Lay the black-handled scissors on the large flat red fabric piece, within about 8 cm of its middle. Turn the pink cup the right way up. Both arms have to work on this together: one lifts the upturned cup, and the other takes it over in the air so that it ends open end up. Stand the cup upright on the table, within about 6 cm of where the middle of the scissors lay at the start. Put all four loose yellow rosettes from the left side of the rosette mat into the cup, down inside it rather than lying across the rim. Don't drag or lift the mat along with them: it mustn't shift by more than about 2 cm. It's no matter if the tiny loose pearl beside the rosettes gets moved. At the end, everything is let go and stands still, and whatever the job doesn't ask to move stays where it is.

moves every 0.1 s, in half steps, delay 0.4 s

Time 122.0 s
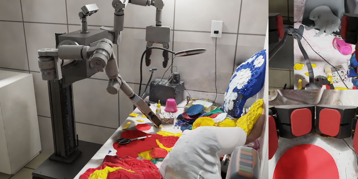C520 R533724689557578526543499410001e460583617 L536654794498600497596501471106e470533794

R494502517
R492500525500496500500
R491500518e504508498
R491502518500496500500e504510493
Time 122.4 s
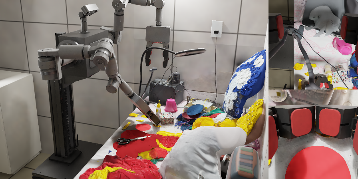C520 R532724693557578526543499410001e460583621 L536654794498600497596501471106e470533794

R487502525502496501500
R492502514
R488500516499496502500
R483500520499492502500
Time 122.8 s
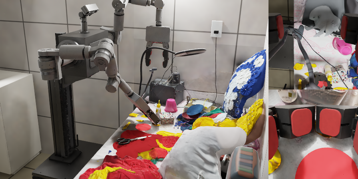C520 R531724697556578528546499411001e461584623 L536654794498600497596501471106e470533794

R488500516500494500500e503512488
R488502512500494500500e504516481
R483502513500492500500
R481502516500490500500
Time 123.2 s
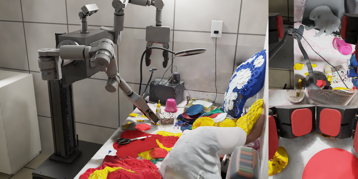C520 R529724700555578529548499412001e461584623 L536654794498600497596501471106e470533794

R481500516502490501500
R481500516502490501500
R481502516500490500500
R481502516500490500500
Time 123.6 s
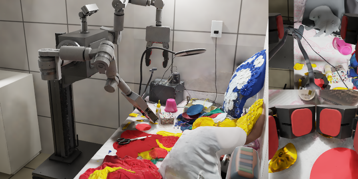C520 R526724703554578532553499415001e461586621 L536654794498600497596501471106e470533794

R481500516500490500500
R479502515499490502500
R481502516499490502500
R488488509500494500500e498498487
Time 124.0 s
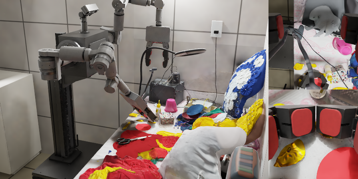C520 R523724706551578536559499419001e461587619 L536654794498600497596501471106e470533794

R496476502e496486488
R500472500
R503470499
R501472498
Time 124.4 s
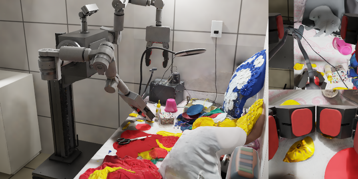C520 R518724710548578539564499424001e461586618 L536654794498600497596501471106e470533794

R500472500
R502470501
R503470499
R502474501
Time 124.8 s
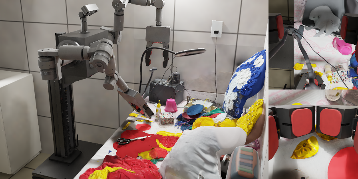C520 R517719710547579540565499424001e460582617 L536654794498600497596501471106e470533794

R500486500
R501496498
hold
hold
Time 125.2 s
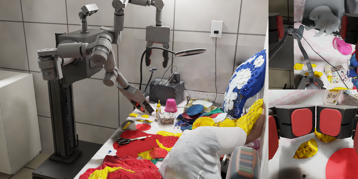C520 R517713710547579540565500424001e458577618 L536654794498600497596501471106e470533794

hold
R498498499503502502500e500500493
R498500492508508510500e499504478
R495502481515516518500e498510457
R493500473522526525500e494514436
R490498466530534532500e489520418
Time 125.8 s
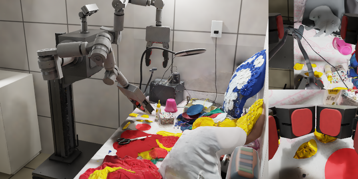C520 R517712710547579540564500424001e457576617 L536654794498600497596501471106e470533794

R489492461537542536500e481524404
R488484453542546542500e469528393
R492474448546548544500e456532383
R499462439550552544500e443534382
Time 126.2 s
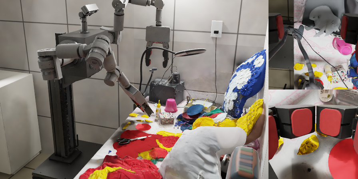C520 R516712706542580544552518417001e456577607 L536654794498600497596501471106e470533794

R503452429552556545500e428534384
R506444420555556545500e416530391
R513434409555554540500e403532394
R512430395553550537500e394528405
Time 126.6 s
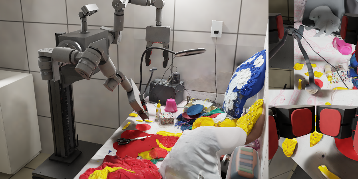C520 R514707694534574557506559420001e447584582 L536654794498600497596501471106e470533794

R512424388552550534500e389520421
R510424380550548530500e385512435
R507424376546544525500e388506449
R502428380541538520500e394500462
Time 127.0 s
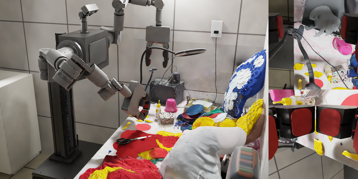C520 R516695679538562569463578450001e431589563 L536654794498600497596501471106e470533794

R496434387536534517500e404496473
R492444402529528513500e417494483
R491454418524522510500e433492490
R491466438516516508500e452494494
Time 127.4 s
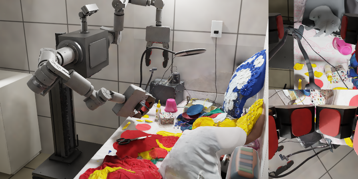C520 R518680655551545573438578494001e409592550 L536654794498600497596501471106e470533794

R494480464510510503500e471496499
R496492488e489498498
hold
hold
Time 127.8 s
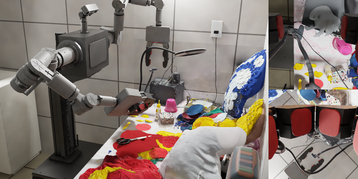C520 R517669636561536571433571522001e393591547 L536654794498600497596501471106e470533794

hold
hold
L514484492500508496500e493498503
L550436472499526483500e478490513
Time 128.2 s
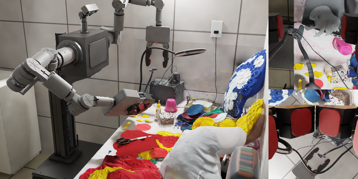C520 R517667632563534570433570526001e390590546 L536654794498600497596501471106e469533795

L588372448497548466500e460482523
L604314428498564452500e444478531
L595270420502570443500e436478536
L568248422506566440500e432482539
L537256431509558442500e437486534
L509298450508544451500e447492529
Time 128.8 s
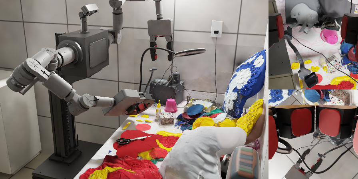C520 R517667633563534570433570526001e390590546 L548635786515599495584485448106e465531797

L498372473504526470500e465496519
L496448491502510489500e487498506
L498494499
hold
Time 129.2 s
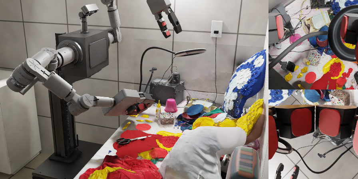C520 R517667633563534570433570526001e390590546 L561585770549586484541461417106e453528804

hold
hold
hold
L499506495503504499500e498500499
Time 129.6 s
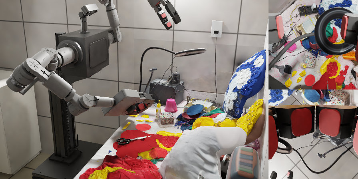C520 R517667633563534570433570526001e390590546 L560574768555581481531460414106e449527806

L496524479511512502500e507500492
L492548460520524505500e524502484
L486572442530536509500e538504476
L478592428538548511500e547506468
L466608421543558514500e556512461
L453620415545566515500e559516456
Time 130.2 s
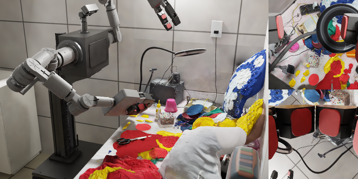C520 R517667633563534570433570526001e390590546 L560578766553583482525465410106e451527805

L441628413544572517500e560520455
L429628413541578518500e562526451
L417628417537580520500e561532450
L407620423533580520500e559536449
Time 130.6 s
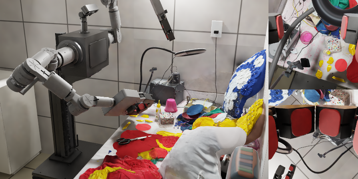C520 R517667633563534570433570526001e390590546 L553598750540591489490492401106e461529798

L400612430527578521500e553540450
L397598438523574521500e548542452
L399584446518568520500e540542457
L408568456513560517500e532536463
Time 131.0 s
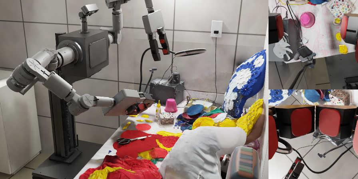C520 R517667633563534570433570526001e390590546 L534628730522598499431515429106e474536787

L422552467508548514500e525530473
L440536475504536512500e518522483
L466520487503520507500e510514487
L488508497501508503500e503504495
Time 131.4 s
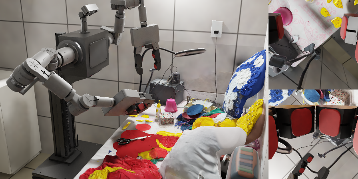C520 R517667633563534570433570526001e390590546 L516644719510599505406511468106e482542779

hold
hold
hold
hold
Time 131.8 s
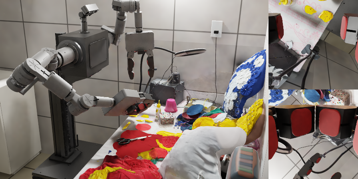C520 R517667633563534570433570526001e390590546 L505651716505600507401505490106e486547775

L508506502501500498500e502504497
L529522510505502496500e513512494
L558542523509504494500e527526490
L582562535513508489500e539538489
L598578543517510487500e548550487
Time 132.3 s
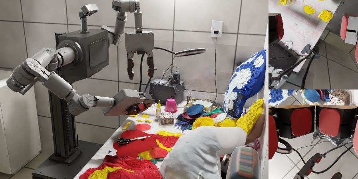C520 R517667633563534570433570526001e390590546 L505651716504600507401505491106e486547775

L607590551519514488500e553560485
L610598555520518486500e554566488
L606602552520522486500e553574490
L598602547522526487500e549580488
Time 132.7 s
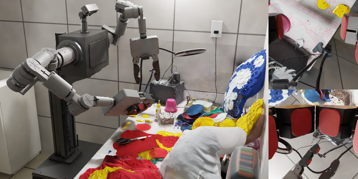C520 R516667633563534570433570526001e390590546 L519661721511598514401512495106e492553773

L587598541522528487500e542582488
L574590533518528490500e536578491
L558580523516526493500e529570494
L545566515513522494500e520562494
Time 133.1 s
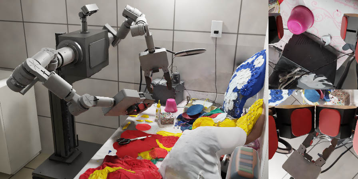C520 R516667633563534570433570526001e390590546 L541681732523594525403521512106e503567771

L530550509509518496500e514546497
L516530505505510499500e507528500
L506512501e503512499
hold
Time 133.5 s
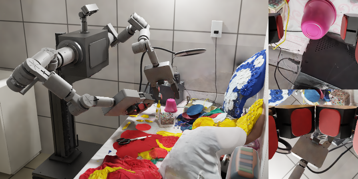C520 R516667633563534570433570526001e390590546 L557700738536588532409525535106e510582769

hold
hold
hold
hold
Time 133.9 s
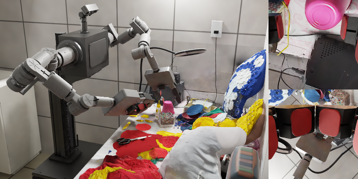C520 R516667633563534570433570526001e390590546 L558704738538587532411524539106e512587768

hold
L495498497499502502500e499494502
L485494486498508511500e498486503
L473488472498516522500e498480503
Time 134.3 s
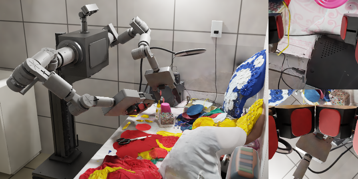C520 R516667633563534570433570526001e390590546 L558704738538587532411524539106e511587769

L467484461496518526500e495478504
L469482458494518522500e495480504
L479486469493512515500e498484503
L491494488497504505500e499492502
L497500498
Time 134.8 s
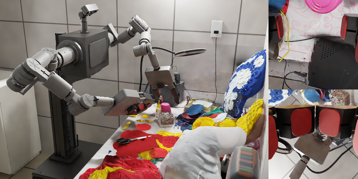C520 R516667633563534570433570526001e390590546 L554702734529592527413513548106e511584769

hold
hold
hold
R500500500500500500540 L496510495498500508500
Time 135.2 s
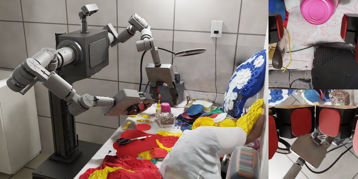C520 R516667633563534570433570526001e390590546 L551700730525594524415509552106e511582770

R500500500500500500540 L492520490494500513500
R500500500500498500540 L491524492494500513500
R500500500500500500540 L493514496498500508500e497498498
R500500500500500500540 L496512495499498506500e494496494
R500500500500500500528 L494516494498500508500
R501500498500500500513 L494518494495500509500
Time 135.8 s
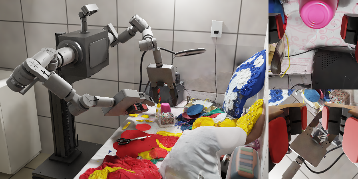C520 R516667633563534570433569526052e390590546 L550702729520596521415506552106e512584770

Re508490502 L495516497496500507500
Re507490504 L496514495497500505500
L498514499
L501512503
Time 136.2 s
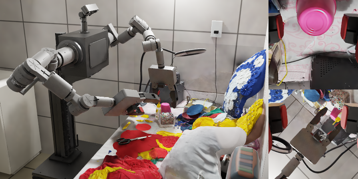C520 R516667633563534570433569526106e390590546 L549705728514597520414502552106e512585770

L501510503e495500492
L500510500e494500491
L500510500
L500508500
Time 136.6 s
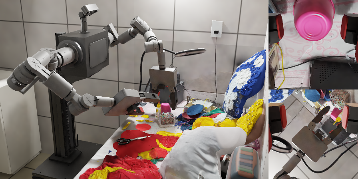C520 R517666633563534570433570526106e391589547 L549708727511598518414501552106e513587771

L500506500
L500504500
L500504500
L500506500
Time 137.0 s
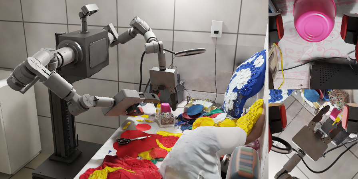C520 R516667632563534570433569526106e391589547 L549710728511598518414501551106e513587771

L502506501
L501506503
L499506502
L500504500
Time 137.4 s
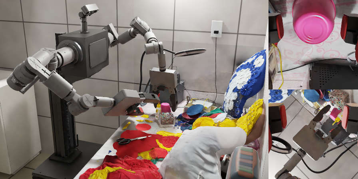C520 R516667632563534570433569526106e391589547 L549711727511598518414501551106e513587771

L502504501
L502506501
L500506500
L500504500
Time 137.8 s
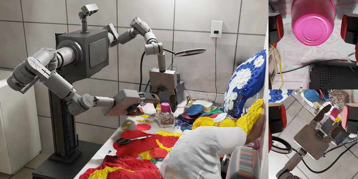C520 R516667632563534570433569526106e391589547 L549712728511598518415500552106e513588771

L502504501
L502504501
L500504500
hold
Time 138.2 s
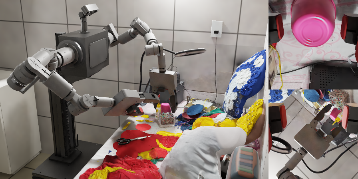C520 R516667632563534570433569526106e391589547 L549713728511598518415500552106e514588771

hold
hold
hold
hold
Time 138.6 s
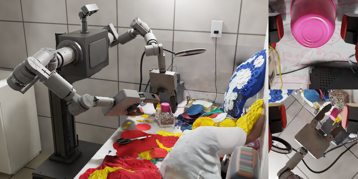C520 R516667632563534570433569526106e391589547 L549714728511598518415500552106e514589771

hold
L500500500501500503495
L500500500501500503495
L499500502500500500493
L500500500500500500493
L500500500500500500493
L500500500500500500493
L500500500500500500493
L500500500500500500493
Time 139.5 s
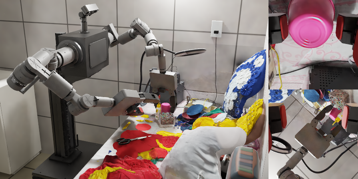C520 R516667632563534570433569526106e391589547 L549715728511598518414500552093e514589771

L500500500500500500493
L500500500500500500493
L500500500500500500493
L500500500500500500493
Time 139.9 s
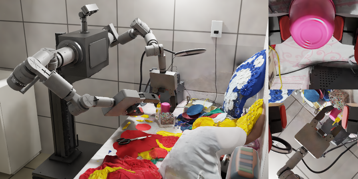C520 R516667632563534570433569526106e391589547 L549714728511598518414500552070e514589771

L500500500500500500493
L500500500500500500493
L500500500500500500495
L500500500500500500495
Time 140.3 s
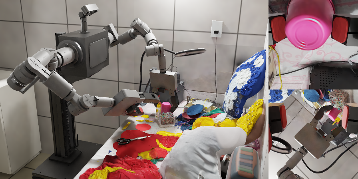C520 R516667632563534570433569526106e391589547 L549714728511598518414500552051e514589771

L500500500500500500507
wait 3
L500488500
L500476500
L500470500
L499478497
L499478497
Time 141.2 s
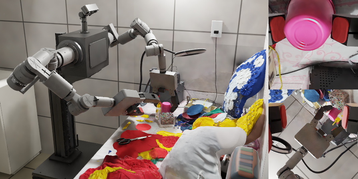C520 R516667632563534570433569526106e391589547 L549714728511598518414500552050e514589771

L498474496
L497472493
L497472493
L496472495
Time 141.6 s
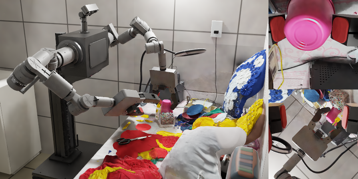C520 R516667632563534570433569526106e391589547 L549709728511598518414500551050e513587771

L498482496
L498482496
L496476495
L497476493
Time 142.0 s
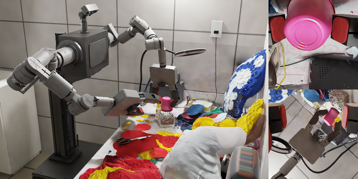C520 R516667632563534570433569526106e391589547 L549704727511598518414500551050e512585770

L498488496
hold
hold
hold
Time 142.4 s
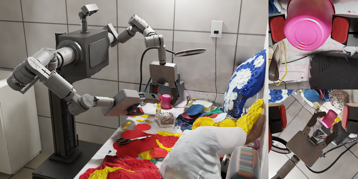C520 R516667632563534570433569526106e391589547 L548699726511598518414500551050e511583770

L519476484495502492500e495478504
L557422448486510473500e478426517
L574378423480516460500e462390528
L556390438483514466500e462408524
L524448472492506486500e481458512
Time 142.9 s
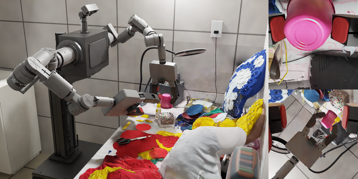C520 R516667632563534570433569526106e391589547 L549697725513598517415502552050e509578770

L506488494
hold
hold
hold
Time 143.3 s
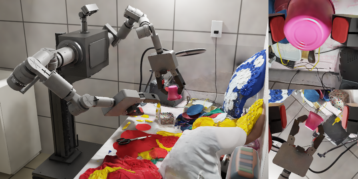C520 R516667632563534570433569526106e391589547 L560678713533594505422525558050e504565774

L498502496e499498502
L493508484493496500500e499496502
L486516466486492503500e500494507
L479524450480490506500e500496507
L471530436474486508500e501492510
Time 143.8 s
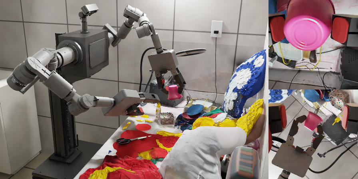C520 R516667632563534570433569526106e391589547 L560678713534594504422525557050e504564774

L461532425469482512500e501492510
L455530417465478516500e501492510
L448528412463474519500e502492513
L442522411462470524500e502492513
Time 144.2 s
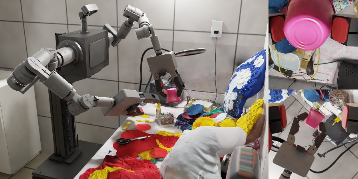C520 R516667632563534570433569526106e391589547 L556682705530595496418528550050e504563775

L439514412460466527500e502492513
L441504413459464529500e501490514
L446494416460462532500e501490514
L452484422462460536500e501490514
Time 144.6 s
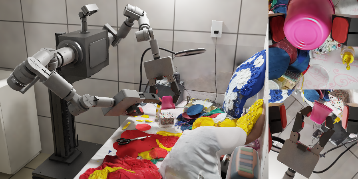C520 R516667632563534570433569526106e391589547 L545689688521595476408527527050e504561777

L458476430464460537500e501490514
L467470438465462535500e501490514
L478464447466462533500e501490514
L489460456469464532500e499490513
